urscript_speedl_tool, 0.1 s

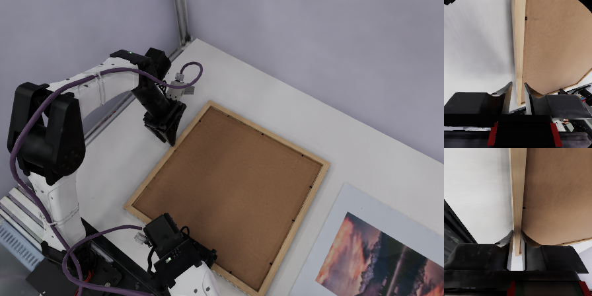R -38 734 66, 2 98 22, 53 -19 83, 17. L -150 706 390, 33 94 -10, 79 -33 -51, 31. Camera 756, 0 89 45, 100 0 0

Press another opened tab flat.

speedl(in_tool([0.000, 0.000, 0.000, 0.00, 0.00, 0.00]), a=5) # right
rq_move(255) # right
speedl(in_tool([0.002, 0.001, -0.005, 0.00, 0.00, 0.00]), a=5) # left
rq_move(161) # left
